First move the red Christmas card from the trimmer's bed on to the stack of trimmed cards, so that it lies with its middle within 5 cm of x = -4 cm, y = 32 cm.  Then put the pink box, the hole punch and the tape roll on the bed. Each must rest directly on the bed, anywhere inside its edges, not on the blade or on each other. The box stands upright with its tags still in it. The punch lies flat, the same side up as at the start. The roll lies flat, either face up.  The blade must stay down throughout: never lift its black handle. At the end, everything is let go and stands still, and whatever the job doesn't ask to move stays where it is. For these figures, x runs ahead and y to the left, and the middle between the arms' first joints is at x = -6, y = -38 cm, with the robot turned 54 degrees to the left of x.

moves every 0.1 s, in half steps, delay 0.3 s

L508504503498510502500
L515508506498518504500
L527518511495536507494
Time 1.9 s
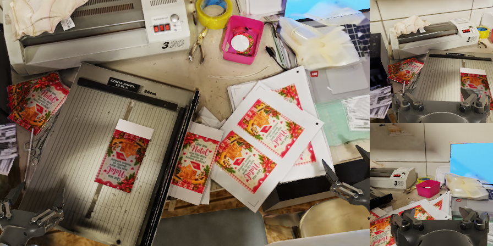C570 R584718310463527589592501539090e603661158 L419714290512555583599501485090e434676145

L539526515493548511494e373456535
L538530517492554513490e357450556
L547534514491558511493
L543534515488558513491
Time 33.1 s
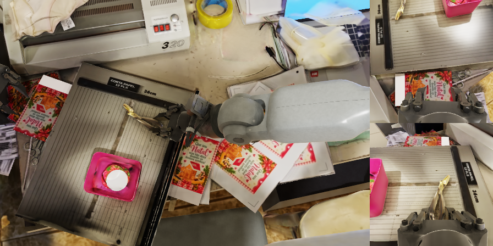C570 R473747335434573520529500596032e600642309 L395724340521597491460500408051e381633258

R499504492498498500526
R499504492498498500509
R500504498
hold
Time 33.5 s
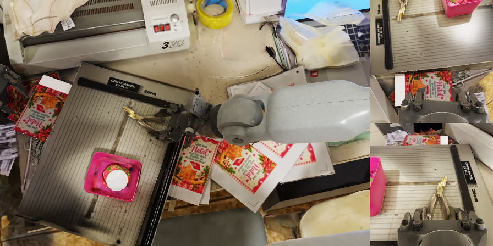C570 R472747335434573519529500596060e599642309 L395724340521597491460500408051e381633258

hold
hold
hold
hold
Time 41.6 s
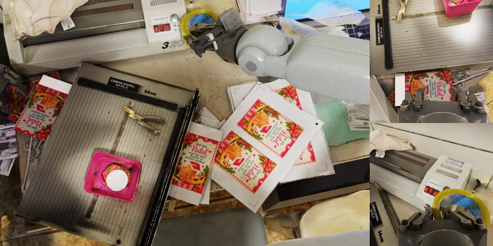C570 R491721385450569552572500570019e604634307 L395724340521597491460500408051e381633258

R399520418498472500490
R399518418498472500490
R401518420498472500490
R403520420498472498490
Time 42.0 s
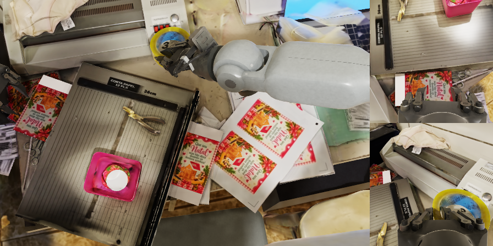C570 R472724371441569542558500582019e596635311 L395724340521597491460500408051e381633258

R402520422500472498490
R401518420500472500490
R401518420498472500490
R404520422500472500490
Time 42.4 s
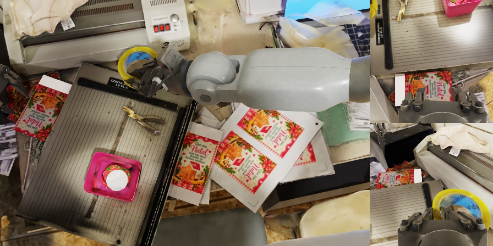C570 R453726356434569530541500591019e585636315 L395724340521597491460500408051e381633258

R406520425500474498490
R427538435498484498490
R444552447500492500490
R468554464e470554495
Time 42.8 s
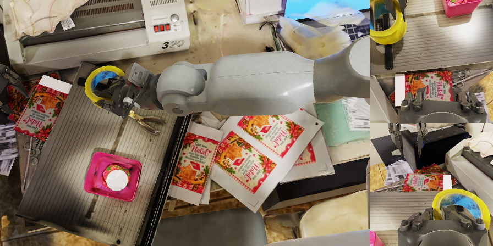C570 R435728342430569517524500597019e572638317 L395724340521597491460500408051e381633258

R483546474e485550492
R491532489
R495526493
R496516496
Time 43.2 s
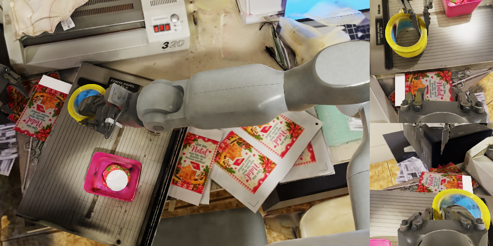C570 R428737335429569515520500598019e565644317 L395724340521597491460500408051e381633258

R498510496
R498506496498498500519
R498504496498498500519
R498504498500500500517
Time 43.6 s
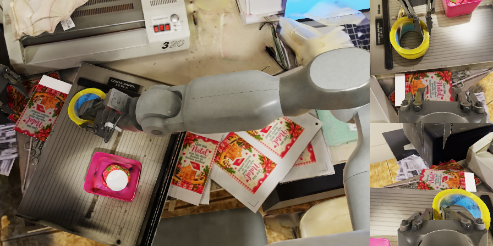C570 R427739335429569515521500598019e564647316 L395724340521597491460500408051e381633258

R500504498500500500505
R500504496
R500504496
R500504498
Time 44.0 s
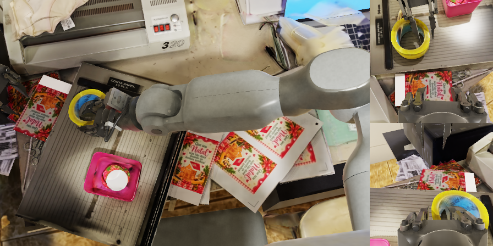C570 R427739335429569515521500598037e564647316 L395724340521597491460500408051e381633258

hold
hold
hold
hold
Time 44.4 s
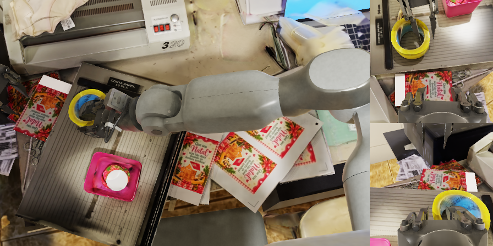C570 R427740334429569514520501598037e564647316 L395724340521597491460500408051e381633258

R506486499
R514472498
R533446496
R547428497
R573434492502500500511
R594448491502502500511
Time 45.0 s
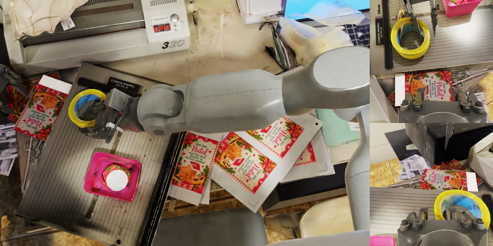C570 R430736333429570513520501598037e568644316 L395724340521597491460500408051e381633258

R608464488500502498518
R610470487500502500512
R610470487502502500518
R611472485500502500512
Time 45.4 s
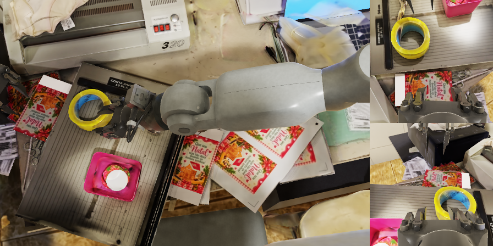C570 R445725329429570514520501598050e584637314 L395724340521597491460500408051e381633258

R609470484500502500517
R610470489500502500512
R602472488500502500516
R596472491500504500510
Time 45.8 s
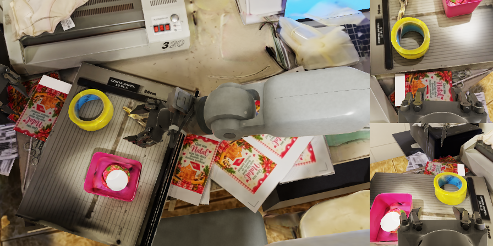C570 R463721326429569514519501598068e601632309 L395724340521597491460500408051e381633258

R571478492500502500509e562474451
R551484498502502500505e540478464
R524490501
R508494501
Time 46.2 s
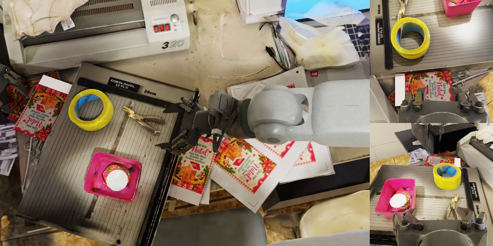C570 R483716322429569513520501598086e618627298 L395724340521597491460500408051e381633258

hold
hold
hold
hold
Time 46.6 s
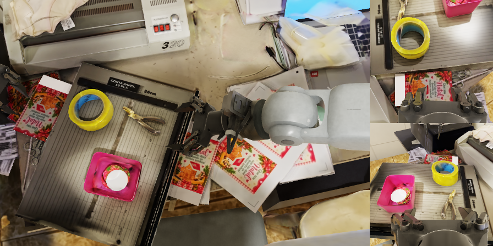C570 R486715322429569514520500598088e622625294 L395724340521597491460500408051e381633258

hold
hold
hold
hold
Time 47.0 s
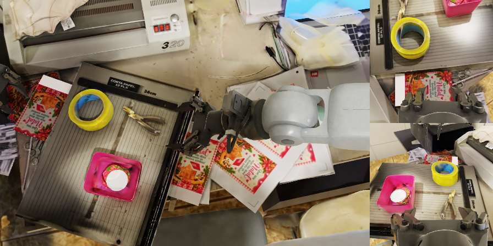C570 R486715322429569515520500598088e622625294 L395724340521597491460500408051e381633258

hold
hold
hold
hold
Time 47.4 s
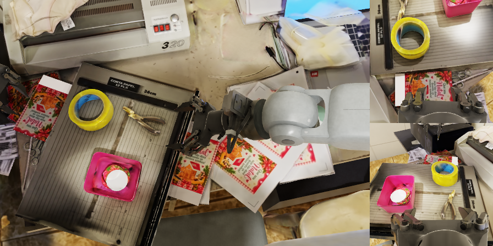C570 R486715322429569515520500598088e622625294 L395724340521597491460500408051e381633258

hold
hold
hold
hold
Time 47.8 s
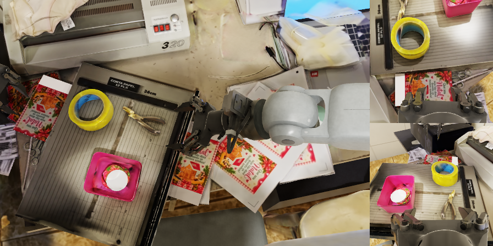C570 R486715322429569515520500598088e622625294 L395724340521597491460500408051e381633258

done
